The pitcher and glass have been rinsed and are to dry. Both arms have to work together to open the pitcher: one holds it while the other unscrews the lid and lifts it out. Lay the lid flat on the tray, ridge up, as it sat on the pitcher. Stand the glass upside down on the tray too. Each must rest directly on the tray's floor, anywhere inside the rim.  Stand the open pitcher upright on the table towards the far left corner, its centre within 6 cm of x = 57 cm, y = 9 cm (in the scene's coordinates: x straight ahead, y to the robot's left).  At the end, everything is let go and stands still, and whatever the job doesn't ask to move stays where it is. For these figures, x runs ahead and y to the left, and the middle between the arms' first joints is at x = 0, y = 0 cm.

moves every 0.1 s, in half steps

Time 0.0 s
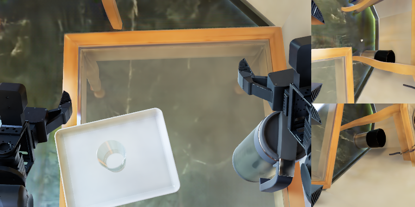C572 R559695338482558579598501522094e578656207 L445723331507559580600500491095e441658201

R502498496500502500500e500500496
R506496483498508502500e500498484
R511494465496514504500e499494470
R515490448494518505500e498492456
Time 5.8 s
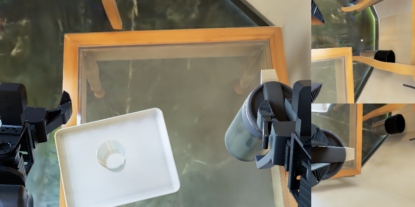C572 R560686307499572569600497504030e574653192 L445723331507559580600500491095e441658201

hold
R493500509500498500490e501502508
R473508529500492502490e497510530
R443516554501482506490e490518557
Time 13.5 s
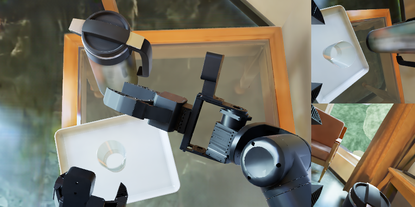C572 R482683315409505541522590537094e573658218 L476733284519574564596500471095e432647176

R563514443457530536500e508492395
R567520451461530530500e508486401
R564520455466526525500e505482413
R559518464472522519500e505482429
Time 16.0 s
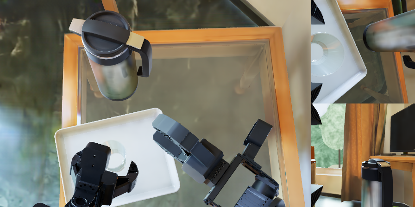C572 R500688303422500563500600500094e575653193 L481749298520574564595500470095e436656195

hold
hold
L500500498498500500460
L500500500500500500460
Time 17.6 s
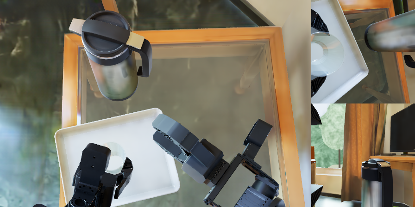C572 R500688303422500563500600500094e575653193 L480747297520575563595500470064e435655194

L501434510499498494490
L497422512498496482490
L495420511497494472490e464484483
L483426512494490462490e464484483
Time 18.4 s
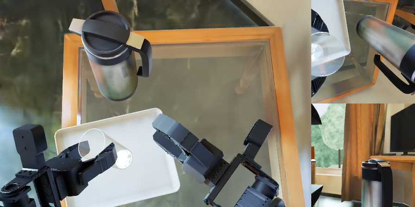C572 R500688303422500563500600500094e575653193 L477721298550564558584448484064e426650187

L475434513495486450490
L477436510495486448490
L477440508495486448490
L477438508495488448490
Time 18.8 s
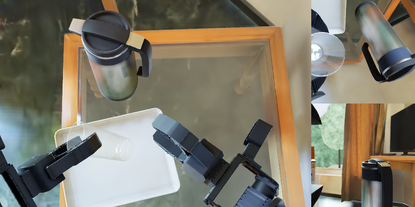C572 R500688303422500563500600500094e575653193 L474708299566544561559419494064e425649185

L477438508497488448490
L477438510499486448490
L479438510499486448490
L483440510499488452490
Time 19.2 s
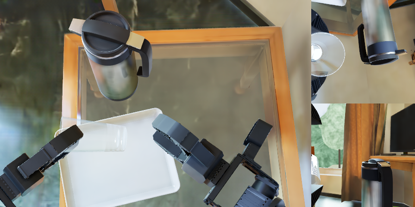C572 R500688303422500563500600500094e575653193 L470696300572519566524403500064e426650185

L489442511501488454490
L511454511502490464490
L529466511501494474490e510504499
L553476509503498486490e510502499
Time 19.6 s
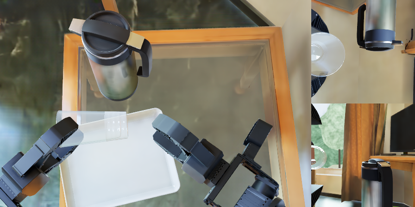C572 R500688303422500563500600500094e575653193 L473689301570502571502400501064e430651185

L569490505
L575490503
L569488505
L555488507e502500500
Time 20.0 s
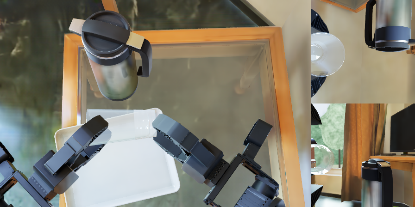C572 R500688303422500563500600500094e575653193 L486689302570502571501400501064e435652185

L547488505e490498501
L534490501
L526488501
L510488503
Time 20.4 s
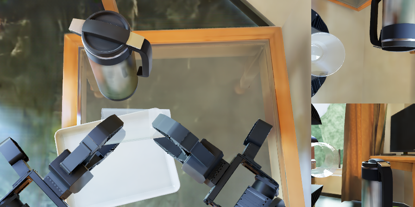C572 R500688303422500563500600500094e575653193 L491689302571502571501400501064e434652185

L504488504e488498503
L502490504e486498503
L504490502
L504490504
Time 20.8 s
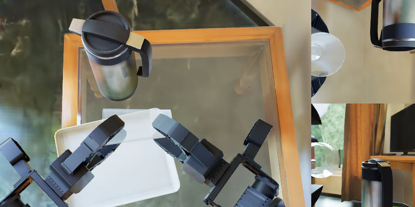C572 R500688303422500563500600500094e575653193 L492689302571502571501400501064e433652185

L502490504
L502490504
L502492504
L500496502
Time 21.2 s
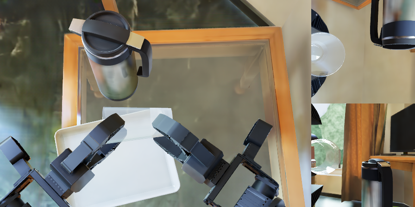C572 R500688303422500563500600500094e575653193 L492688302571501571501400500064e433652185

hold
R500500500500500500460
R500502500500500500460
R500500500500500500460
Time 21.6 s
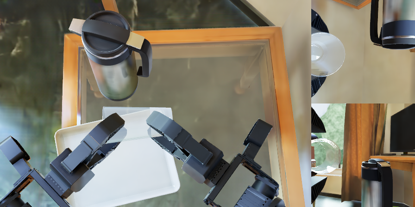C572 R500688303423500563500600500066e575653193 L492688302571501571501400500064e433652185

R500500500500500500460
R500500500500500500460
R500500500500500500460
R500500500500500500460
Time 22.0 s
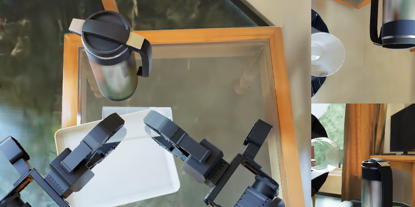C572 R500688303423500563500600500055e575653193 L492688302571500571500400500064e433652185

R500500500500500500460
hold
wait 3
L500500500500500500518
L500500500500500500518
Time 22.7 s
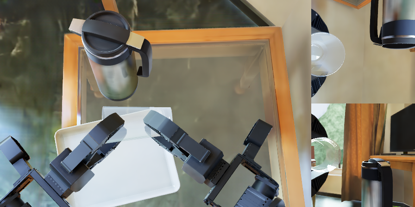C572 R500688303423500563500600500055e575653193 L492688302571500571500400500069e433652185

L500500500500500500516
L500502500500500500508
hold
hold
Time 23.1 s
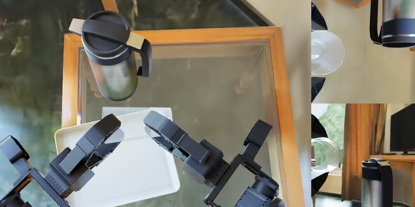C572 R500688303423500563500600500055e575653193 L492687303571500571500400500081e433652185

hold
hold
L500502498500500500514
L500502500500500500514
L500502500500500500511
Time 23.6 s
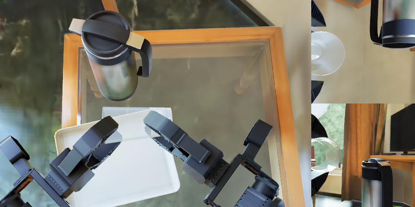C572 R500688303423500563500600500055e575653193 L492688302571500571500400500092e433652185

L500500500500500500505
hold
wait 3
L488500497
L475500494
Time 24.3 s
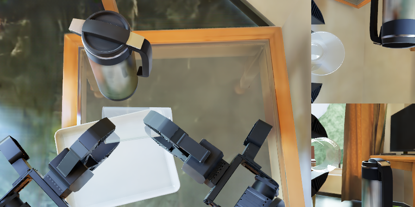C572 R500688303423500563500600500055e574653193 L491687302571500571500400499095e431651185

L449500489
L430500483
L416502484500502504500e441474496
L416500486503504506500e436474502
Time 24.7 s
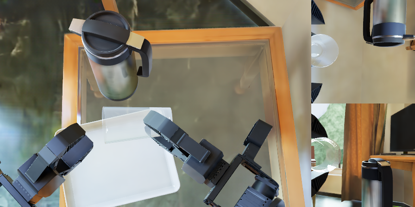C572 R500688303423500563500600500055e574653193 L477686300572499570501400498095e423648185

L434496499511514513500
L451492511518522520500
L465484530525528528500
L478482536529534529500
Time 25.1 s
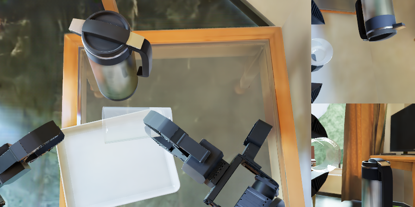C572 R500688303423500563500600500055e574653193 L468684302583502556515403482095e410644195

L484480542531536531500
L484482542531536531500
L484480542531536531500
L484482542529534531500
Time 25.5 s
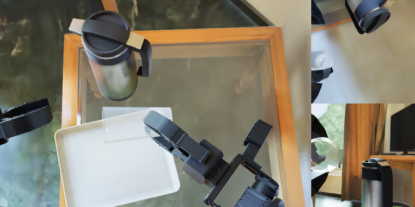C572 R500688303423500563500600500055e574653193 L464681309593513534528415455095e401639213

L482480542531536531500
L484480542531536531500
L484480544531536531500
L484478544531536531500
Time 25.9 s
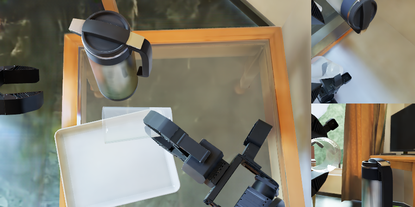C572 R500688303423500563500600500055e574653193 L461678317595529512529435430095e398633230

L495484549533534531500
L507488550533536531500
L529496553531536531500
L542500560531536531500
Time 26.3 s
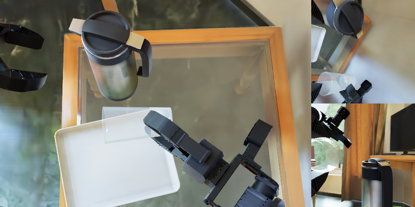C572 R500688303423500563500600500055e574653193 L463678327586550498521460411095e402629245

L552504561531536529500
L557506565531536529500
L557508565529536531500
L557508565529536531500
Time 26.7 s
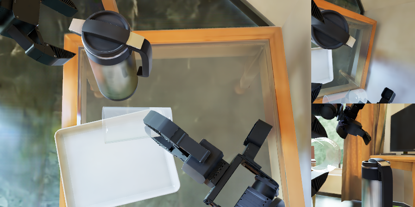C572 R500688303423500563500600500055e574653193 L475680340571570490502484401095e414625262

L550506559529534527500
L546508554525530526500
L530506537518520518500
L521502524511514513500
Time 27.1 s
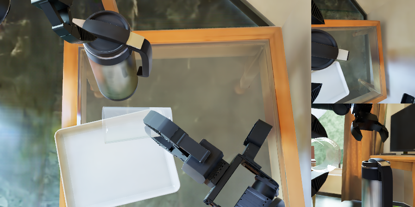C572 R500688303423500563500600500055e574653193 L483681349557582490484499401095e425620272

L503504514505506508500
L505498506
hold
hold
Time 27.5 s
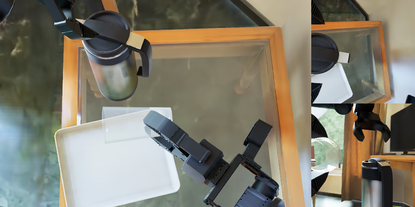C572 R500688303423500563500600500055e574653193 L484681350555583490482500402095e427619274

hold
R498502498502498498490e500500502
R492510497503496494490e500502504
R483522494505494487490e499502508
R477534488506490483490e499504510
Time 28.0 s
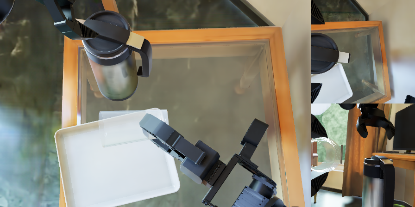C572 R498691302421504561507600502055e574654194 L484681350555583490482500402095e427619274

R472544485506488477490e497504512
R468552485509486473490e497506514
R468558483513484469490e496506519
R470562481513480465490e496506520
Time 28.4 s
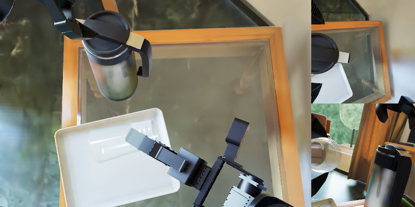C572 R492703298417518552528595512055e573655197 L484681350555583490482500402095e427619274

R472566481514478462490e496506520
R476570484518478460490e494506523
R482570486520478458490e494506523
R487568489522476458490e494506523
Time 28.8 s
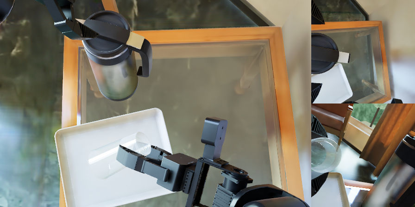C572 R489718294418538542552580530055e572656201 L484681350555583490482500402095e427619274

R493566495524474457490e494506525
R500562498524474457490e494506525
R504556504526476457490e494504525
R509548509526476459490e494504523
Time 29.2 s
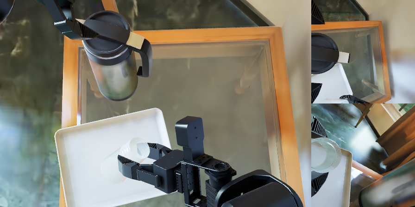C572 R490732294426557537566552554055e571657206 L484681350555583490482500402095e427619274

R513544513526476461490e494504523
R516536518524476463490e494504523
R514530519525478465490e494502523
R512522523523480468490e496502520
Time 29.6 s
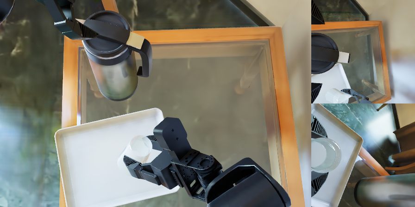C572 R494739298437569537566522571055e570658210 L484681350555583490482500402095e427619274

R514518521521482472490e496502519
R512512521518484476490e497502514
R510510515514486480490e497502512
R507504513511490487490e499500508
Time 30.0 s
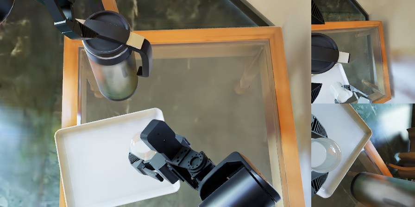C572 R496741302445574539560503580055e569658213 L484681350555583490482500402095e427619274

R503502510507494493490e499500506
R500502504e500500504
hold
hold
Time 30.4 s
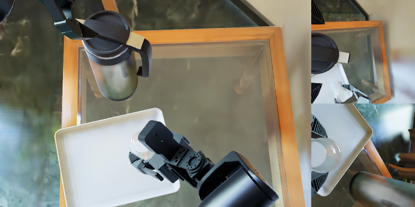C572 R496742302445574539559501581055e569658214 L484681350555583490482500402095e427619274

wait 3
R500518502e497500510
R500552502e495502529
R502562498e495502533
R504536496e498500518
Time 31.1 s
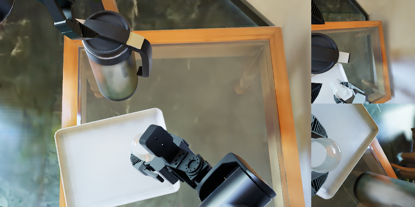C572 R497750302446574540559500581055e569658217 L484681350555583490482500402095e427619274

R500508500
hold
hold
hold
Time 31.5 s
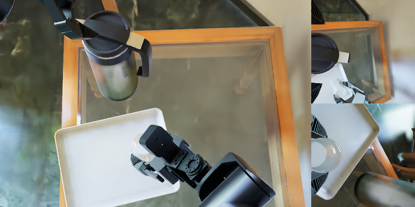C572 R497750303446574540559500581055e569658218 L484681350555583490482500402095e427619274

R498500500500502500539
R500500500500502500539
R500500498498500500535
R502502496498500498518
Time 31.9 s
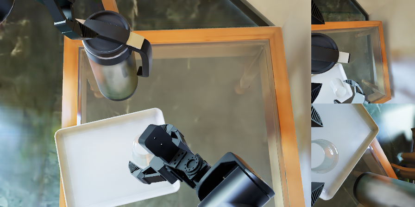C572 R496750303446574540559500581091e569658218 L484681350555583490482500402095e427619274

R502502498500500498505
hold
hold
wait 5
R502490500500500504500e501500490
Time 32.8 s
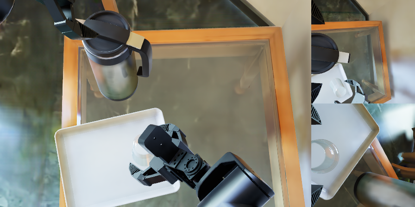C572 R496750303446574540559500581094e569658218 L484681350555583490482500402095e427619274

R512464501499502512500e503500468
R535438505500504516500e504496443
R563428506503504514500e505492429
R576438500503504510500e505490431
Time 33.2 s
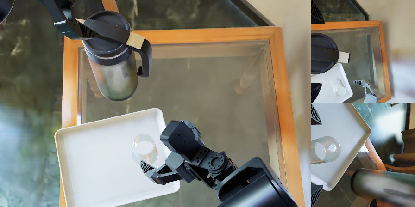C572 R504739302439569540559505581094e569657207 L484681350555583490482500402095e427619274

R564460498502504504500e503492451
R530482503e502496480
R506494503
R500496502
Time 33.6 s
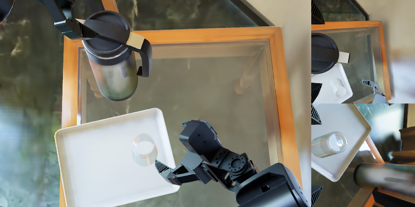C572 R510735302439568541560505580094e570656202 L484681350555583490482500402095e427619274

R500496502
hold
hold
R497500510e497502510
R486500538502494504500e494508541
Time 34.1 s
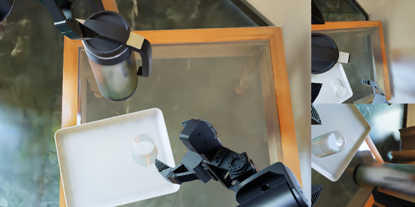C572 R510735303438567541559505581094e570657205 L484681350555583490482500402095e427619274

R471496573505486506500e490512581
R466486606506482503500e488510616
R462474624508478503500e486500636
R463460630508476503500e482486644
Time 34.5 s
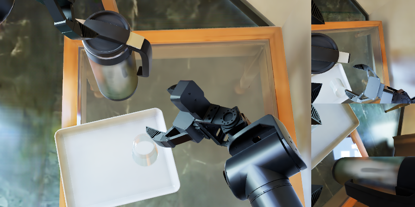C572 R503732323431564534547504588094e567657226 L484681350555583490482500402095e427619274

R470452626508478503500e484474640
R479446611508480501500e486466624
R486454584504484500500e488466596
R491468553502492500500e492476559
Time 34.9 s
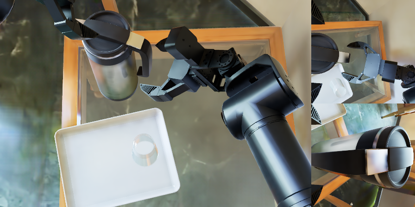C572 R499722343426561528536500593094e565652248 L484681350555583490482500402095e427619274

R496488522e496490522
hold
hold
hold
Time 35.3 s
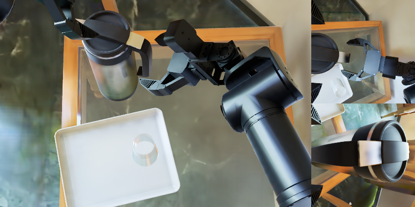C572 R498722345426561527535501594094e564651251 L484681350555583490482500402095e427619274

hold
R500500500502498500460 L500520498500498500471
R500500500502498500460 L502536498500496500471
R500500500500500500460 L501542494498496500476
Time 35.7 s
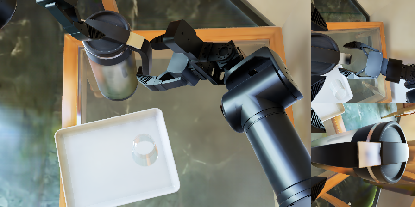C572 R498722345426561527535500594066e565651251 L484685350555583491484500401073e428620273

R502500500500500500460e523496508 L501534494498498500488
R500500500500500500460e529494509 L500524496
R504502500502498496460 L500522498500498500491
R496498498500500500465 L500520498500498500491
